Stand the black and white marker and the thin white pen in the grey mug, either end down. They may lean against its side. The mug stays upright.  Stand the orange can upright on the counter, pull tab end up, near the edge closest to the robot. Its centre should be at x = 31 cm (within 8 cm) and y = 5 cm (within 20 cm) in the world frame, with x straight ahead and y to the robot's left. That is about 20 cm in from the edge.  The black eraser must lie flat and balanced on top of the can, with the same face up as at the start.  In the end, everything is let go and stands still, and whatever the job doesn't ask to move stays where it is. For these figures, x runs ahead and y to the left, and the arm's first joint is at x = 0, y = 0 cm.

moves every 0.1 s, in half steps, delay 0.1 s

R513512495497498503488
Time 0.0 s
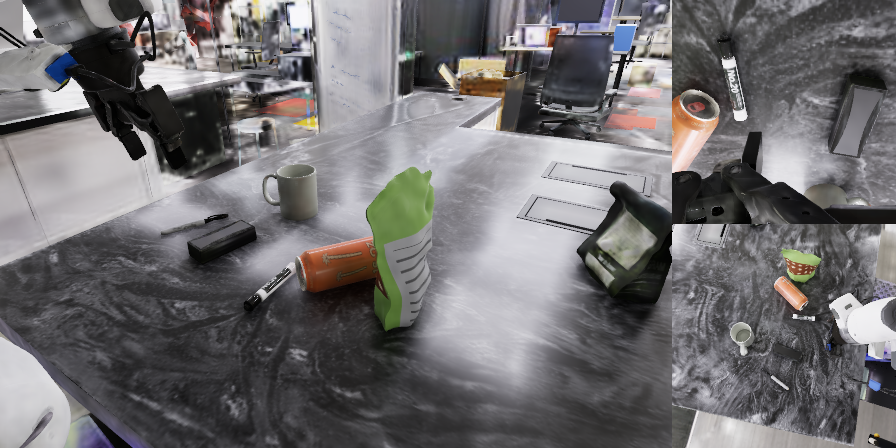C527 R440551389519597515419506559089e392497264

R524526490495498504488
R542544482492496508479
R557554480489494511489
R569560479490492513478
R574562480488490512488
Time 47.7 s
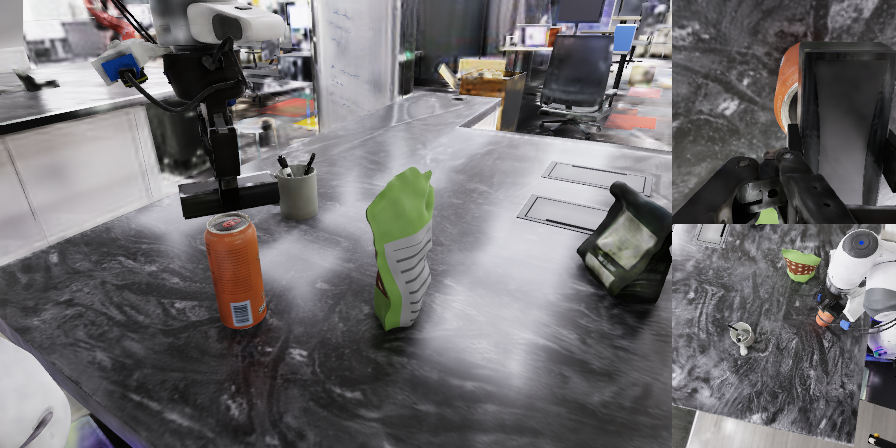C527 R465556372500600498464502593047e404489270

R500500489
R501500491
R500500494
hold
hold
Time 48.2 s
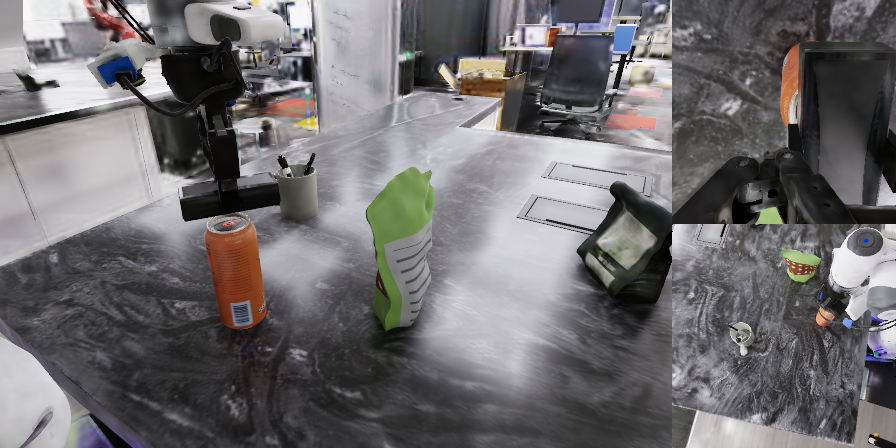C527 R466555371500600500465500594047e403490268

hold
hold
hold
hold
hold
hold
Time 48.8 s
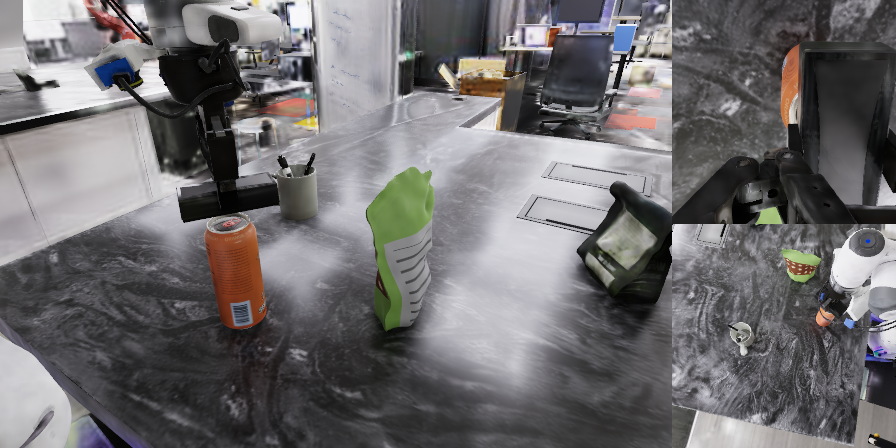C527 R465556371501600500464500593047e403490267

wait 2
R501508502
R498516501
R498524501
R497530499
R497528497
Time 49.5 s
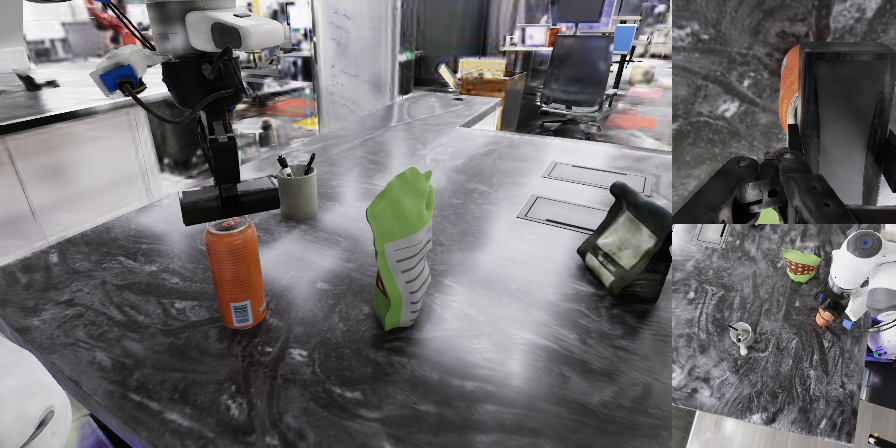C527 R465558371500600500464500593047e403490268

R495524498
R497518497
R497512497
R497510497
R496510495
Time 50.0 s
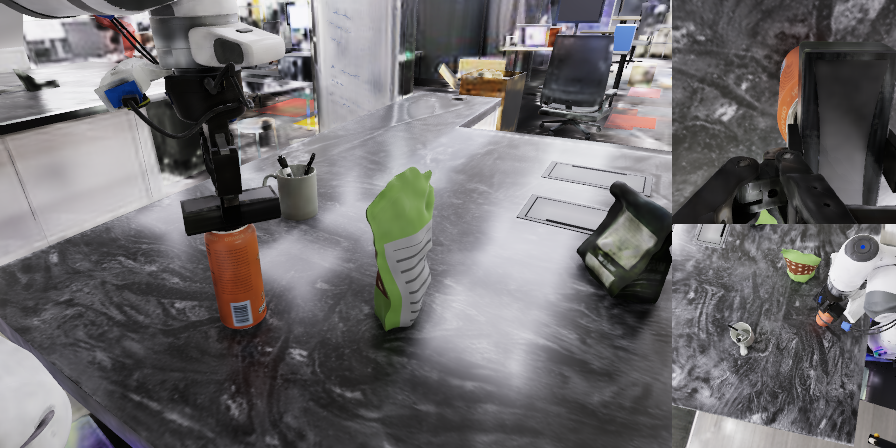C527 R465561371500600500464500593047e403490268

R496510495500502500526
R496508495500502500526
R496508495500502500526
R497506497500502500518
R497488497500502500508
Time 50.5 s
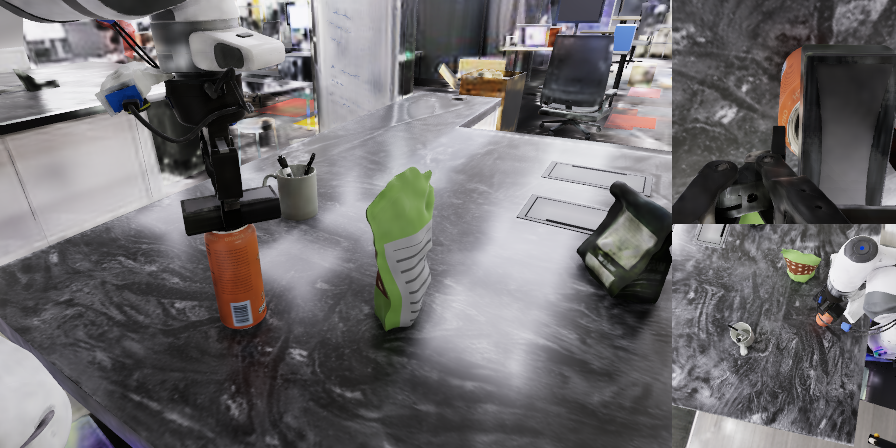C527 R465562371500600500464500593068e403490268

R497472499
R497440499
R497408499
R497382497498502501518
R496368495497500503518
